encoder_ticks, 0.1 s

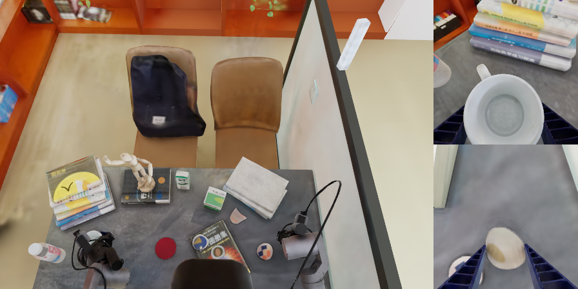R joints -1 -29 -2 -122 -22 97 -57, 299 -342 58, 29 -12 -95, -36 -93 0, 56. L joints 21 23 0 -122 -19 63 28, 288 457 62, 54 54 -64, 71 -71 0, 77. Camera 80 -27 1278, 47 -1 -88, 1 -100 1
2039,1720,2024,661,1795,3147,1395,56,2289,2308,2043,658,1833,2761,2368,77

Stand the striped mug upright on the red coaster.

2039,1720,2024,661,1795,3147,1395,44,2291,2311,2045,645,1839,2773,2373,69
